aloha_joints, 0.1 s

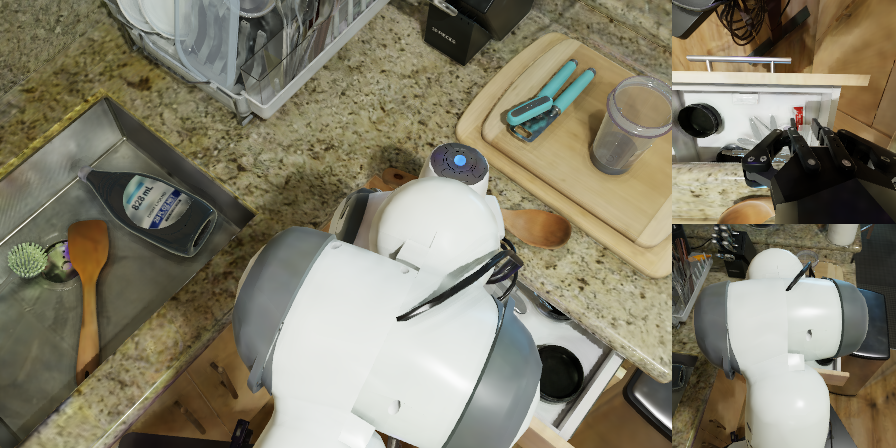R joints -35 17 15 -139 -8 156 19, 460 -160 137, 0 2 -100, 57 82 1, 34. Camera 1 -60 1199, 45 4 -89, 9 -100 0
[-0.616, 0.302, 0.257, -2.434, -0.137, 2.719, 0.338, 0.38]

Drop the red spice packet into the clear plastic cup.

[-0.573, 0.358, 0.220, -2.403, -0.192, 2.744, 0.394, 0.40]
